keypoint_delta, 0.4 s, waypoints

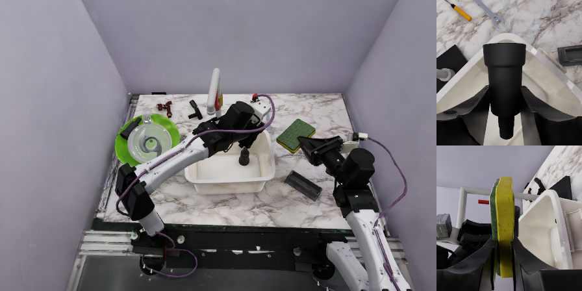R 257 661 429, -35 10 93, 24 97 -1, 13. L 96 701 488, 57 56 60, 71 4 -70, 37. Camera 974, -2 85 53, 100 3 0

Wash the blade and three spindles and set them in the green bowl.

R509518484504537498500511494 L491509507432497564484487508
